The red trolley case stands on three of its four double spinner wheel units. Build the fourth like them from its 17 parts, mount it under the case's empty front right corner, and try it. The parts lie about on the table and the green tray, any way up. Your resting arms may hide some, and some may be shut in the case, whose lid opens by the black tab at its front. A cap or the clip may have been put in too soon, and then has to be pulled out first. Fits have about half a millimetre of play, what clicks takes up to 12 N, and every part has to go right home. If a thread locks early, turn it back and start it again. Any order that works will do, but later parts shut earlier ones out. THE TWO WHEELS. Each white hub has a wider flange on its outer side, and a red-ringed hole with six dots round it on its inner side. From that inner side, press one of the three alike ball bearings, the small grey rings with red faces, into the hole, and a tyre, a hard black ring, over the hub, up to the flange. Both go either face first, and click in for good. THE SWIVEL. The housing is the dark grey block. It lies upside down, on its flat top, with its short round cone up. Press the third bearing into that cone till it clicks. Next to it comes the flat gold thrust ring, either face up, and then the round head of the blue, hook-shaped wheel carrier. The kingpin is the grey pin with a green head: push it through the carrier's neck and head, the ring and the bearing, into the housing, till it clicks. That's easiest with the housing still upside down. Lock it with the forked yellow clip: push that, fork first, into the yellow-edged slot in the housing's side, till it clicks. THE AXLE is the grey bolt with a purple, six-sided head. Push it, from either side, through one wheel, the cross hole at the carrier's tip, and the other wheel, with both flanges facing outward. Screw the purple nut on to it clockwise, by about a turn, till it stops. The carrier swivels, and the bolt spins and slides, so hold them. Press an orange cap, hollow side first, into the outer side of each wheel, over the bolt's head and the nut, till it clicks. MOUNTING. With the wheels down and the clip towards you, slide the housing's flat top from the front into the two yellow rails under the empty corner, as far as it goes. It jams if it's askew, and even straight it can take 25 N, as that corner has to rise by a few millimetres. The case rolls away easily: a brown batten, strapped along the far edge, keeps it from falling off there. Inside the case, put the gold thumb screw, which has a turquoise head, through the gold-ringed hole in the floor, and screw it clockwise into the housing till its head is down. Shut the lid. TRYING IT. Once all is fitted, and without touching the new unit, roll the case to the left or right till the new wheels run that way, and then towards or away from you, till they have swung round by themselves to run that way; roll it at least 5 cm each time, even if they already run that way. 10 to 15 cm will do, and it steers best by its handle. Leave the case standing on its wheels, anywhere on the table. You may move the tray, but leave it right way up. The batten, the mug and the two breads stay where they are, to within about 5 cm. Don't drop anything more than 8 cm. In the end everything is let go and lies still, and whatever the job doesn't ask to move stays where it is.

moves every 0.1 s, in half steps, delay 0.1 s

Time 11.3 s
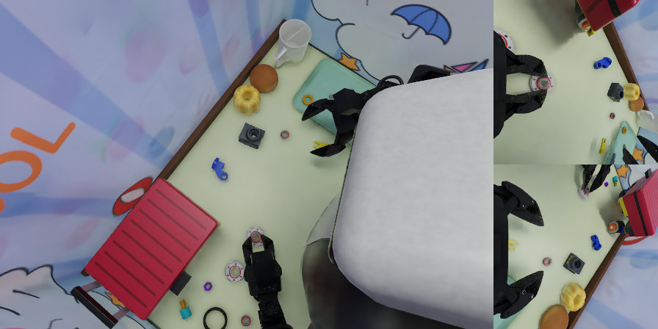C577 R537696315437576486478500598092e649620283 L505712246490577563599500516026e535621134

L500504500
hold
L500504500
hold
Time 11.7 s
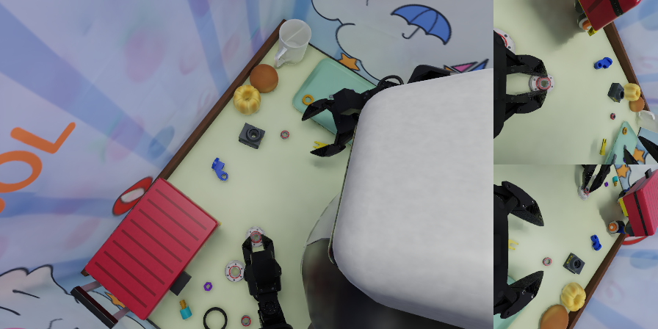C577 R537696315437576486478500598092e649620283 L505712246490577563599500516026e535622134

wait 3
L500502500
L502504499
L502504499
L500504500
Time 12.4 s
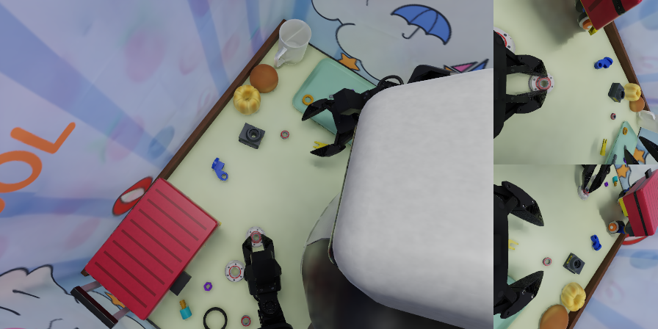C577 R537696315437576486478500598092e649620283 L506713246490577564599500516026e535622135

L499504498500498500514
L500504497500498500506
L500504497
L500502497
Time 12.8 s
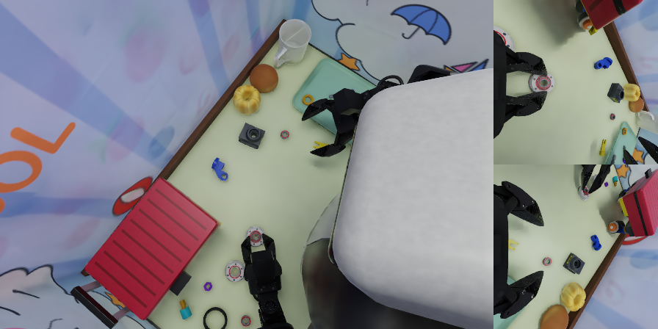C577 R537696315437576486478500598092e649620283 L505713247490576564599499516033e535622135

L500502497
L500502497
L500492497
L500480497
L500480500500500500481
L498488501501500502481
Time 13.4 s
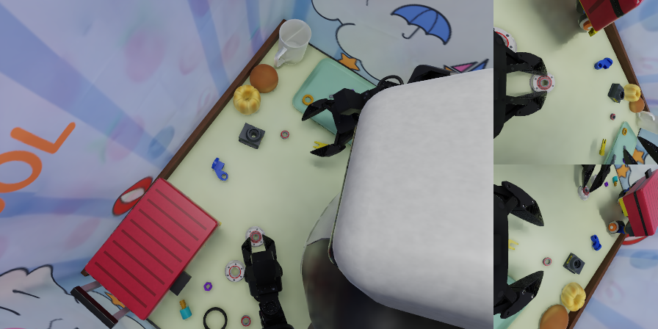C577 R537696315437576486478500598092e649620283 L506711246490577563599499517028e535621134

L498496501501500502485
L498498501500500500494
hold
L498496504
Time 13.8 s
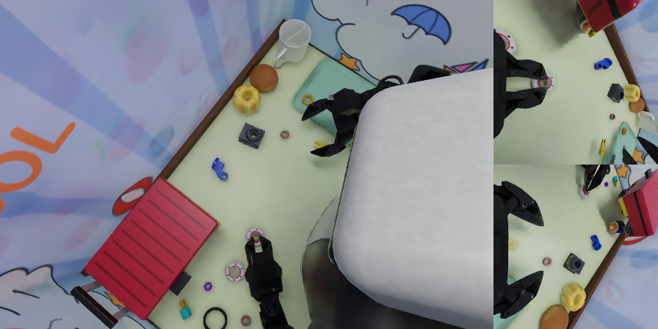C577 R537696315437576486478500598092e649620283 L506711246490577563599499517014e536621134

L498496504
L500498503
L500502503
L500504500
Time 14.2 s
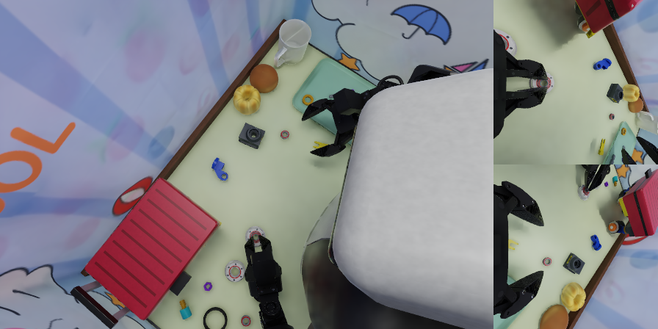C577 R537696315437576486478500598092e649620283 L505711246489577563599500517014e535621134

L502508499
L502508499
L503508500
L503506500
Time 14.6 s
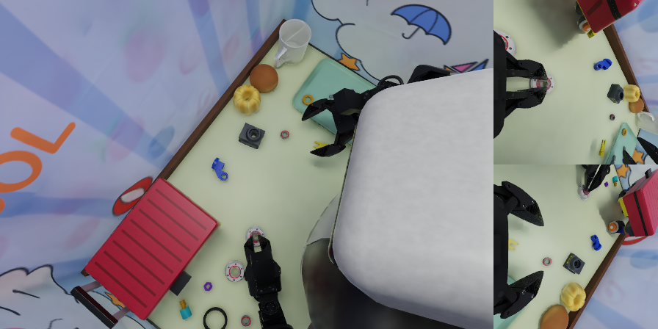C577 R537696315437576486478500598092e649620283 L505712246489577563599500517014e535621134

L503510498
L504512495
L504510495
L504508495
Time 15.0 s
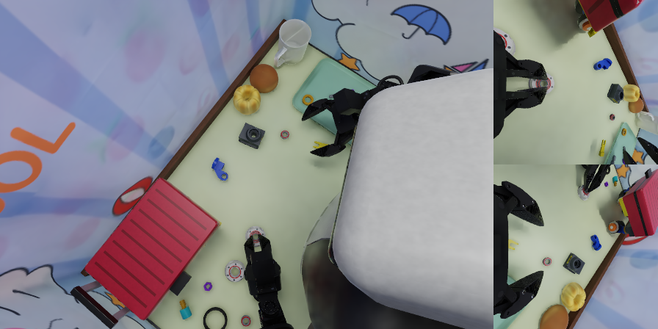C577 R537696315437576486478500598092e649620283 L505712246489576564599500517014e535622135

L504508495
L504508495
L504508495
L504506495
L504506495
L504506495
L505506494
L505506494
L504506495
L504506495
L504506495
L504502495
L502498496
L500474487500498500500
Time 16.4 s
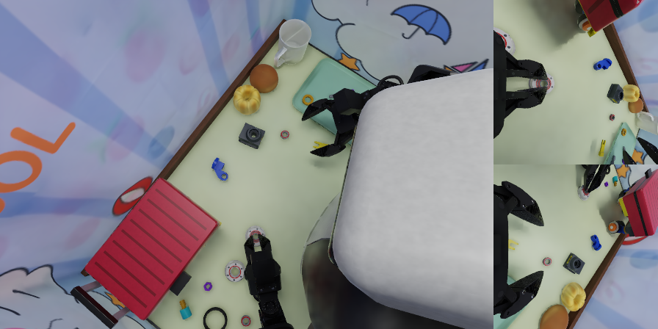C577 R537696315437576486478500598092e649620283 L505712246489577563599500517013e536620134

L497450477501496502500
L493460455504488502524
L491486436505482504524
L493506422501482502519
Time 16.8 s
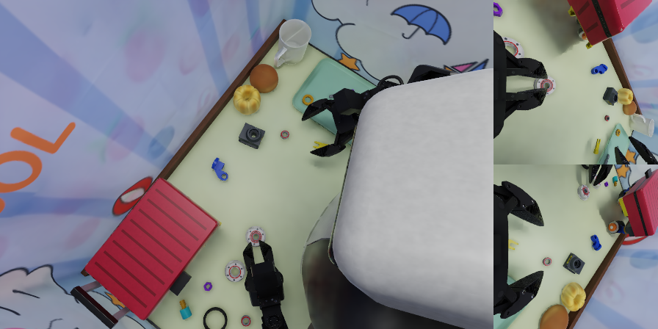C577 R537696315437576486478500598092e649620283 L504706239483574565597501524030e540610130

L495508421501482502508
L489504423504480502500
L492506420503480500500
L490506422501482502500
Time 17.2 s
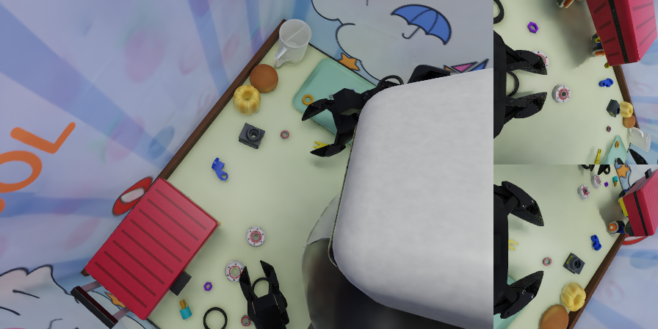C577 R537696315437576486478500598092e649620283 L503707224474572564593500537038e546598129

L490504422502482503500
L490504424502480503500
L492506423501480502500
L491504426504482502500
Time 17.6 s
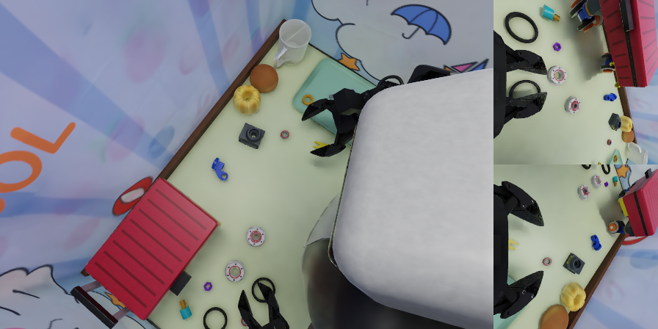C577 R537696315437576486478500598092e649620283 L501707212466571562588501547038e551591129

L492504430504484502500
L495504454501488502500
L495502464501490502500
L493498468501490502500
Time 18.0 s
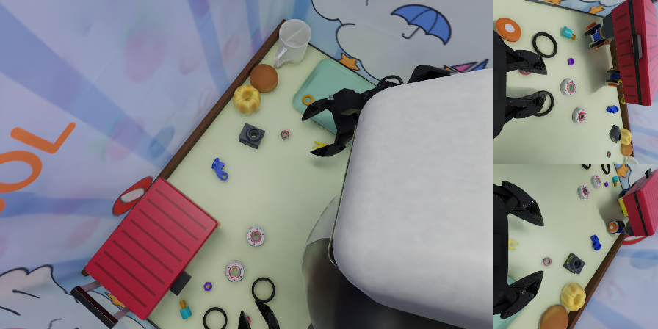C577 R537696315437576486478500598092e649620283 L500708200459568560582500557038e554588131

L496500465501492502500
L495498474503494500500
L495500476501494502500
L495498484
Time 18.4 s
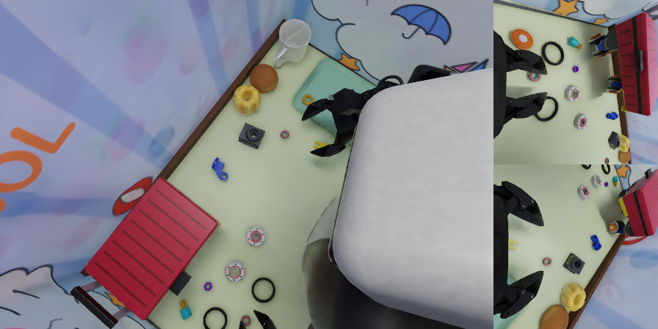C577 R537696315437576486478500598092e649620283 L499708193456568558580500561038e556588131

L496498485501496502500
L495498486503496500500
L496498485501496502500
L495498486501496502500
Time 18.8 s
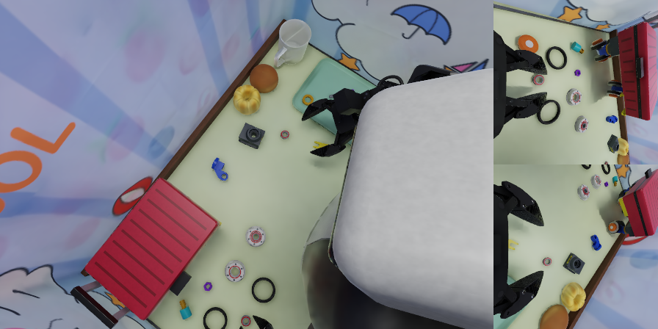C577 R537696315437576486478500598092e649620283 L499708190454567558578500563038e556588132

L495498494
L497498500
L495496504
L495496504
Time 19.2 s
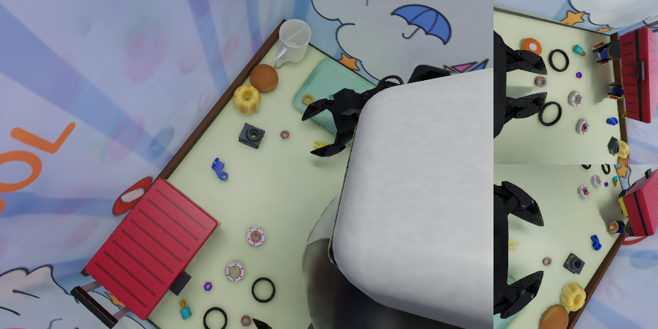C577 R537696315437576486478500598092e649620283 L499708189453567557577500563038e557588132

L495496504
L495496504
L497496502
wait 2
L497512502
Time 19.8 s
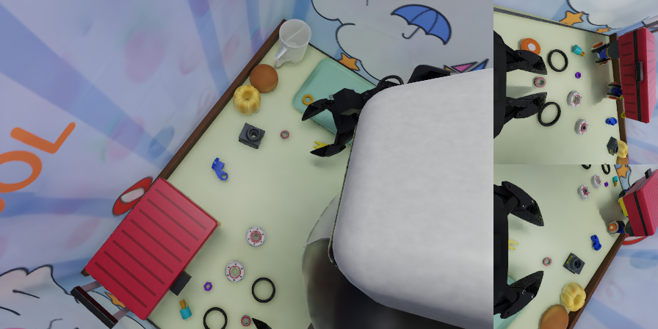C577 R537696315437576486478500598092e649620283 L499708189453567557577500563038e557588132

L496522501
L498524501
L498520501
L501514502
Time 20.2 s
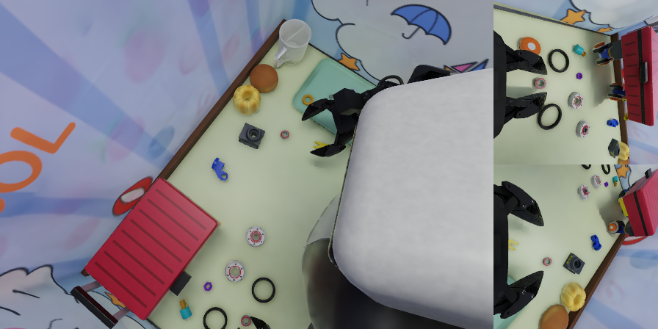C577 R537696315437576486478500598092e649620283 L497712190452567557577500564038e557591132

L503514500
L503516500
L503516500
L503516500
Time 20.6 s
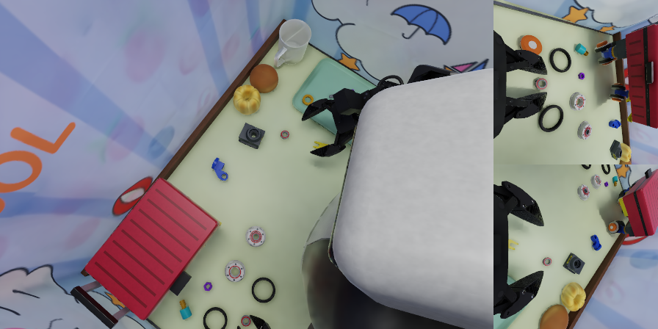C577 R537696315437576486478500598092e649620283 L497714190452567557577500564038e557594132

L503510500499500498474
L503504500500500500474
L503500500500500500480
L504502499500500500486
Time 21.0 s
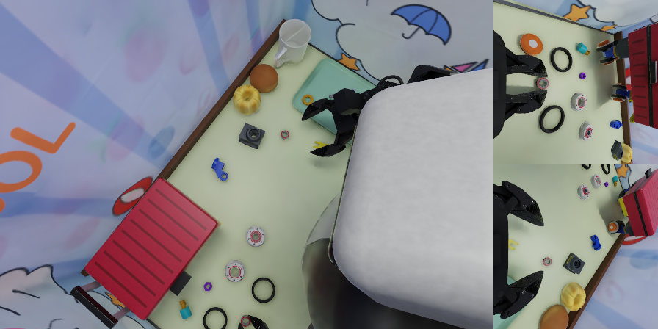C577 R537696315437576486478500598092e649620283 L497715190452567557577500564026e556595133

L503502500500502500486
L503502500499502498486
hold
hold
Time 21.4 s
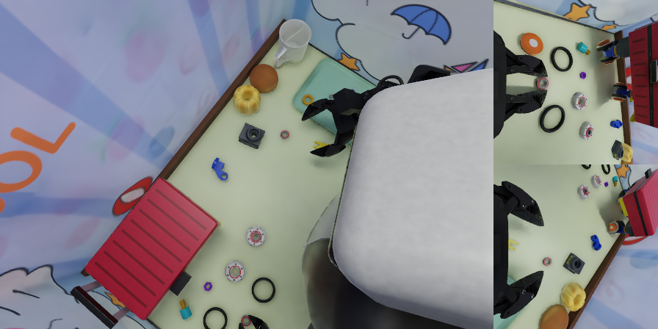C577 R537696315437576486478500598092e649620283 L498715190453567557577500563026e556595133

hold
hold
L494462522500504500490
L490424546500510500490
L482438569501516502490
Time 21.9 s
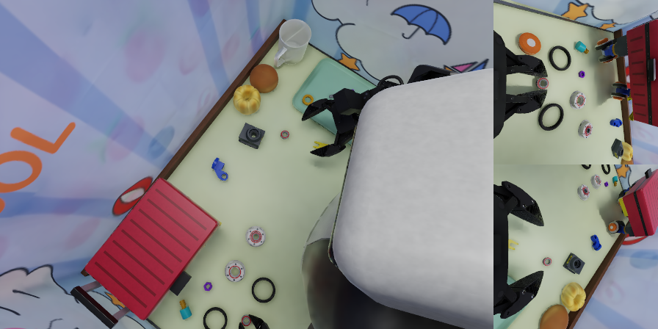C577 R537696315437576486478500598092e649620283 L497709194455568558579500561026e555592131

L480476573501518502490
L478492577501516502490
L484492555503510500490
L487494555503510500490
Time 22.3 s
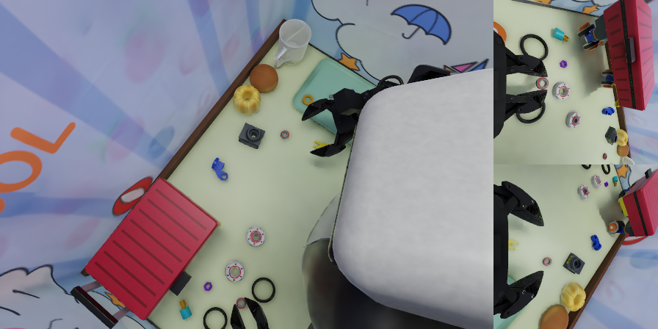C577 R537696315437576486478500598092e649620283 L494706206461567563585500553026e550591129

L489500554500512500490
L483492561504514502490
L488494550503510500490
L490496540500508500490
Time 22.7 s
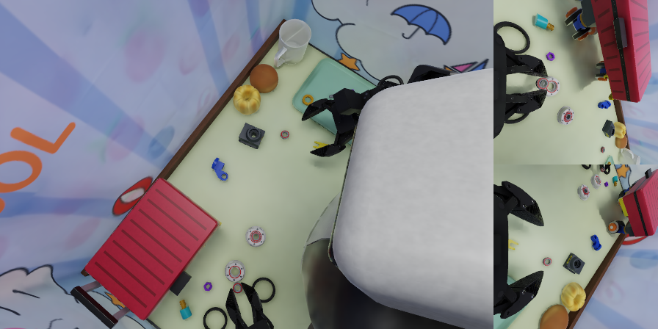C577 R537696315437576486478500598092e649620283 L492706215467568565589500546026e547596128

L494496525
L496502518
L497510515501502502490
L497510515501504502490
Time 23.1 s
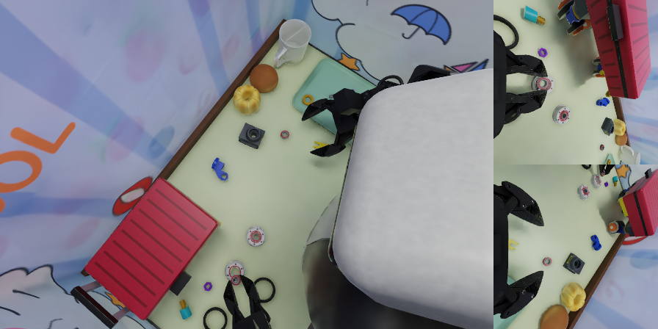C577 R537696315437576486478500598092e649620283 L491707219468567566590500544026e545599128

L497508515
L498508514502504499490
L498508514
L497508510
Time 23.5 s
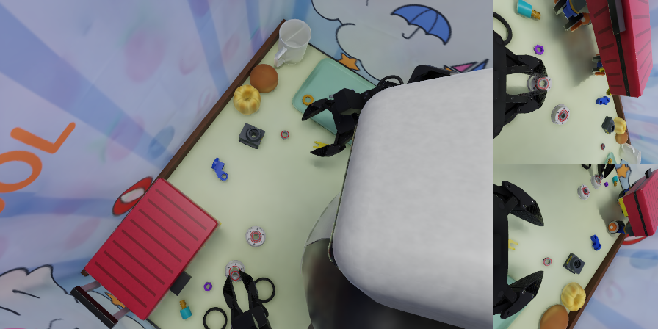C577 R537696315437576486478500598092e649620283 L490709222469567567591500542026e543602128

L500504507
L501504504
hold
hold
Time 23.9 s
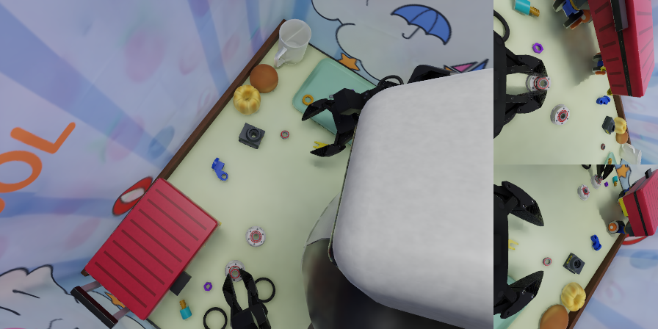C577 R537696315437576486478500598092e649620283 L490710222469567568591499542026e543603128

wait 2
L498502501
L497506502
L498506501
L500504500
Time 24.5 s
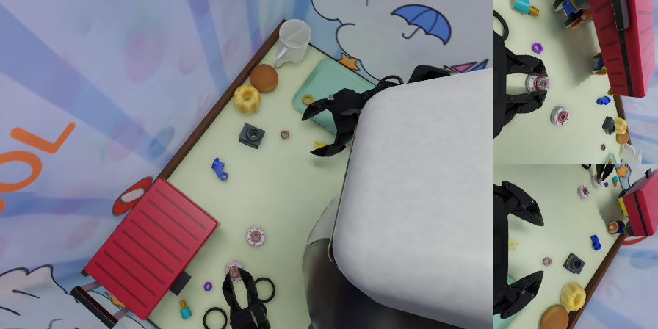C577 R537696315437576486478500598092e649620283 L490710223469567568591499542026e543604129

L500504500
L501504502
hold
L501502502
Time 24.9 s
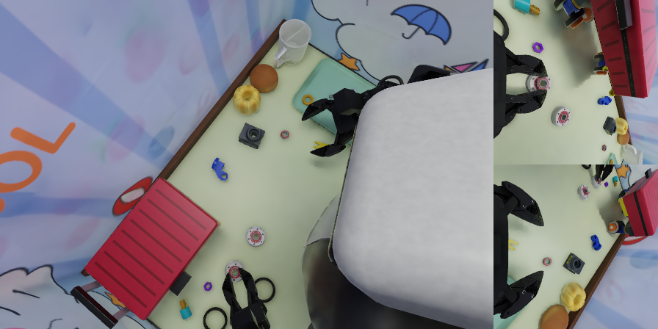C577 R537696315437576486478500598092e649620283 L490711223469567567591499542026e543605129

L498502501
L498504501
hold
L501502502
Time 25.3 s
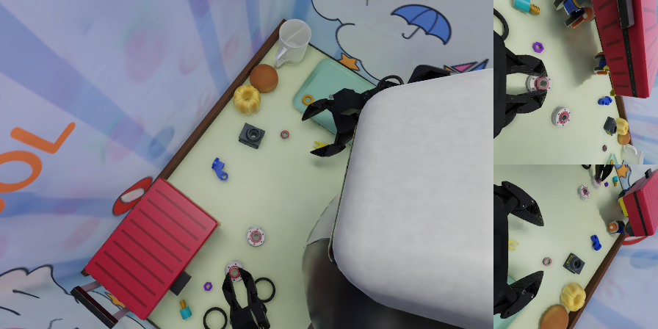C577 R537696315437576486478500598092e649620283 L490712223469567567591500542026e543605129

hold
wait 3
L500502500
L500506500
L500506500
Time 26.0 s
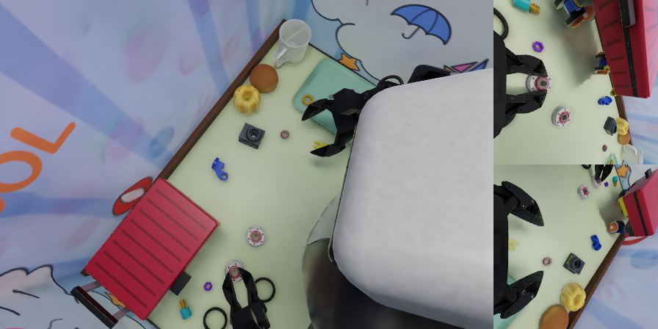C577 R537696315437576486478500598092e649620283 L490713223469567568591499542026e543606129

L500504500
L500502500500502500514
L502502499500502500506
hold
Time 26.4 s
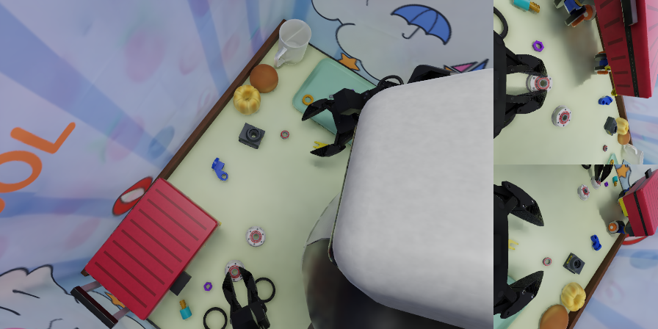C577 R537696315437576486478500598092e649620283 L490713223470567568591499541033e542606129

hold
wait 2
L500490497
L500478497
L500480500500500500481
